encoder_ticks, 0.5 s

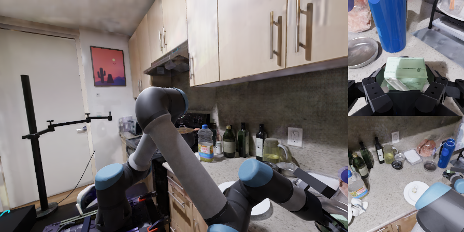R joints -241 -54 104 -191 -66 -18, 566 -531 96, 70 -42 -58, -52 -85 -1, 74. Camera 22 -658 468, 42 90 -10, 90 -43 -6
-691,1439,3231,-130,1295,1845,74

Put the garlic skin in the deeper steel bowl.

-691,1418,3229,-106,1295,1844,73
